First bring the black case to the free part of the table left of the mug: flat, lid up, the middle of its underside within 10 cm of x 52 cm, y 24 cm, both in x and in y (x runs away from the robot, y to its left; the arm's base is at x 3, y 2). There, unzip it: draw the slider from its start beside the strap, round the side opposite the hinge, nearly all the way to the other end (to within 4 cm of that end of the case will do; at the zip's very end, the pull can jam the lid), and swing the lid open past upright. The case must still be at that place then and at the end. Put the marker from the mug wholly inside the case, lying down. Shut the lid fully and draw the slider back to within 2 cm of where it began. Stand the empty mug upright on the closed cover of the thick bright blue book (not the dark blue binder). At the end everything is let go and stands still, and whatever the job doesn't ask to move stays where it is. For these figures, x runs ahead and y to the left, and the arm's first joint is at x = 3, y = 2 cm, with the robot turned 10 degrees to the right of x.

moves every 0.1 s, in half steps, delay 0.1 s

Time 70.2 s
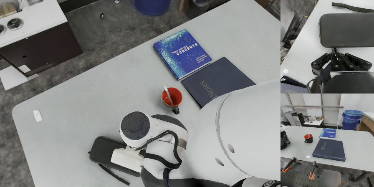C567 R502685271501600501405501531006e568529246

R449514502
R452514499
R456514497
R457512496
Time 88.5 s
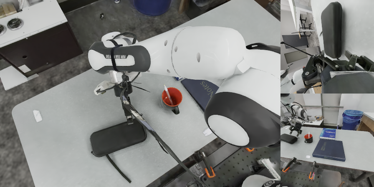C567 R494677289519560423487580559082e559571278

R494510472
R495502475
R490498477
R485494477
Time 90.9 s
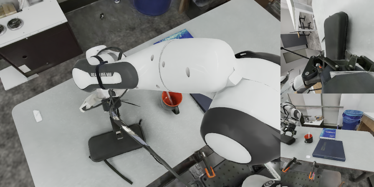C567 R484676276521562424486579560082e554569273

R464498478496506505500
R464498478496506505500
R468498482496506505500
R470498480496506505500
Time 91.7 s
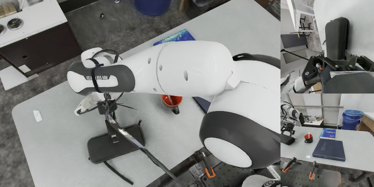C567 R480674272521562424486579560082e553569272

R477496484497506503500
R479498488497506503500
R482498490496506505500
R482498490496506505500
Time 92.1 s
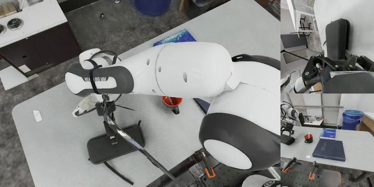C567 R479674271521562424486579560082e553569271

R485500493499506504500
R490500497
R497502497
hold
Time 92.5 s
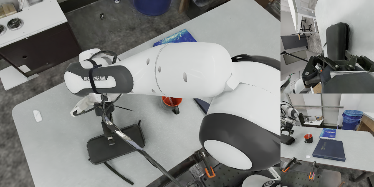C567 R477674271518562424486579560082e553569271

R504502498
R506500499
R504498501
R504496501
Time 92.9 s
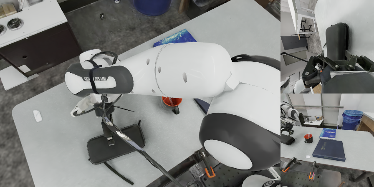C567 R477674270518562423487579560082e553569271

R503496500
R503496500
R503496500
R503496500
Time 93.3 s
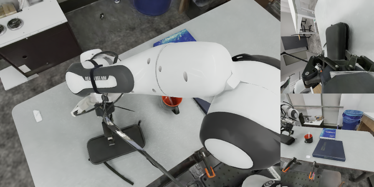C567 R477674270517562423487579560082e553569271

hold
hold
hold
hold
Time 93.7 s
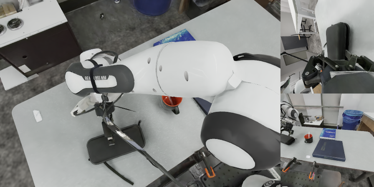C567 R477673270517562423487579560082e553568271

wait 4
R501492493
R503484484504502501500
R505470475506502502500
R506456467507502501500
R510440459509502502500
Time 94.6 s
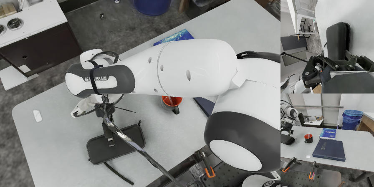C567 R478672269517563424487578562082e554565270

R514432454510502500500
R517432447512502502500
R519434441512502502500
R523444434512502502500
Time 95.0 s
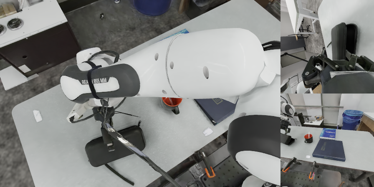C567 R479664264516567427485575565082e557554266

R524452429513502500500
R526464423513504500500
R527472422513504500500
R529482420512504502500
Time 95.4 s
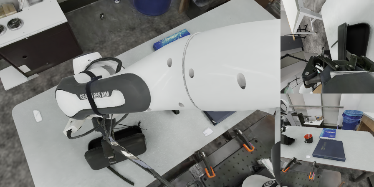C567 R482657253515571431485570569082e562541259

R527488422513502503500
R526498423513502503500
R525504425513502503500
R517504447509504502500
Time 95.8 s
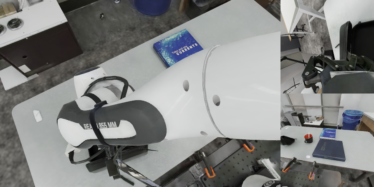C567 R486657243515575435484567573082e565534253

R510500469506504502500
R500494490
R493492499
R477466538500504500460
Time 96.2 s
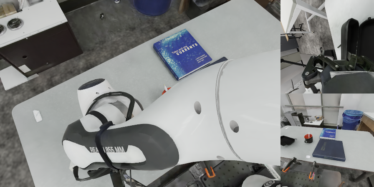C567 R489658238515577437484564575082e567531249

R464440576499504502460
R460428591499502502460
R464428595498500499460
R475450565500498497464
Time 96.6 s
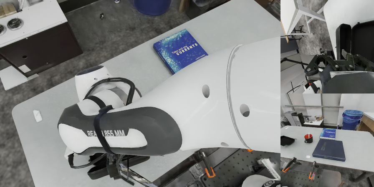C567 R485651246511577437484564575057e568530250

R485474534499496494472
R491492514499494494481
R495502503499494494490
R495504503499494494500
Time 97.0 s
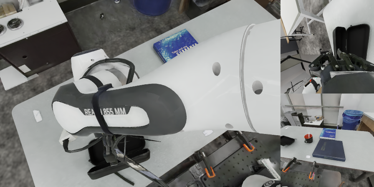C567 R483646252510577437484564576026e569530252

R495504503499494494500
R492502504498496496500
R491502505
R493502505
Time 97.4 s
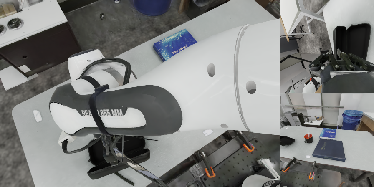C567 R483646252513577437484564575025e568532252

R496502505
hold
hold
hold
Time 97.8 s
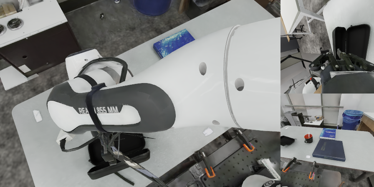C567 R482647252513576437484565575025e567533253

R503498500
R503498500
R503498500
R503498500
R503498497
R503498497
R503498497
R503498497
R503498500
R503498500
R503498500
R503498500
R504500501e504496498
R508504509503498503500e507494498
R512510520507494508500e510492500
R517516537509488515500e516490503
R521524553512482523500e522486505
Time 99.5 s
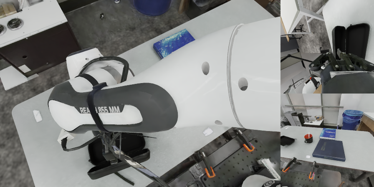C567 R484647253514577438483564575025e568532253

R529532570516478528500e528484507
R537536581519472534500e533480506
R543538589522466536500e539478506
R551536593525460539500e543474504
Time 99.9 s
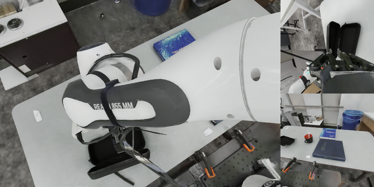C567 R488651263511583445468555577025e571530254

R555534594527456540500e547472502
R561530596530450540500e550472499
R567528595531444538500e551470498
R571524596532438536500e553470494
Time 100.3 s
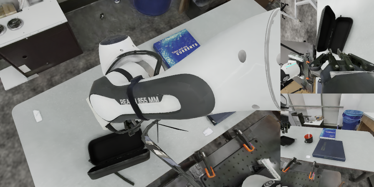C567 R496657279505591459444537574025e576527254

R574522593533432535500e553470492
R576518590536428532500e553470489
R578512584537426530500e554470484
R578508576538424526500e552470480
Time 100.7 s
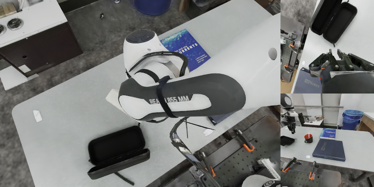C567 R509661296500598478416512553025e584523254

R579502567538420523500e552470478
R576498559538420520500e550472474
R572494551537420517500e547474471
R570490544537420512500e542476470
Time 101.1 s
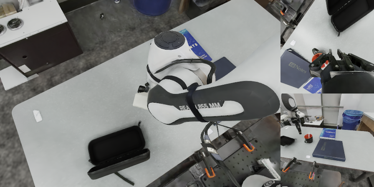C567 R520662306496600493403497523025e590520252

R565488535536422509500e538478469
R558486527533424506500e535480469
R553486520532428505500e532482470
R548484513530432504500e528484471
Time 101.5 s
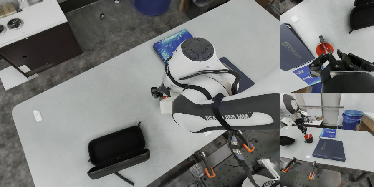C567 R532661313491599509402493481025e595517248

R541484510529438503500e524486471
R535484505526444500500e520488472
R526484503523450500500e517490475
R520484504520458501500e515492479
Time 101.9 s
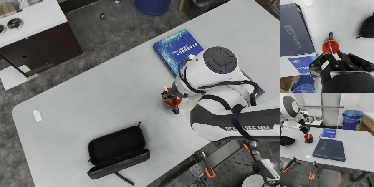C567 R538661314488598517410496457025e598515245

R515484504516466500500e511494483
R506486502512474502500e507496488
R497488503509482502500e505496491
R492490504506488502500
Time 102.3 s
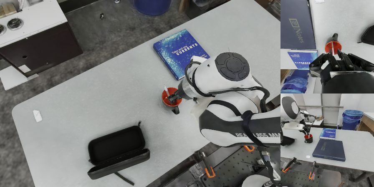C567 R542660313486597520416499445025e600514243

R491492505506492502500
R489492507505492504500
R489492507505494504500
R492494507503496503500
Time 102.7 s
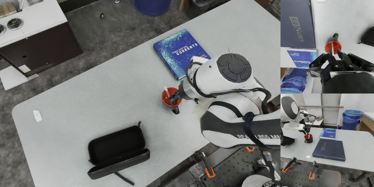C567 R541659314485596522418500442025e600514243

R495496503
R496498502
hold
hold
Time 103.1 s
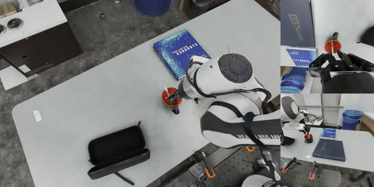C567 R540659314484596522419500442025e600514243

hold
R494524508500492500500
R489544514500484500500
R487550516500486500500
R482562516496494502500
